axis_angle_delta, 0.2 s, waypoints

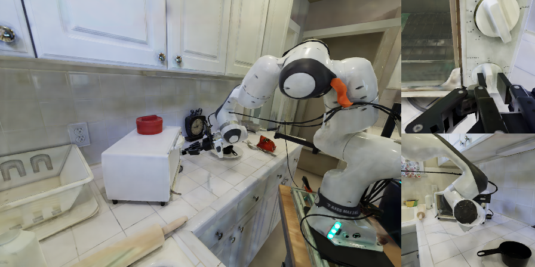R 663 -110 67, 88 29 -37, 31 -95 0, 21. Camera 333 632 447, 29 -90 -32, -94 -32 5

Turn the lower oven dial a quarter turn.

position: 0.0 0.0 0.0; rotation: -0.19 0.32 0.93 0.5; gripper: 0.0
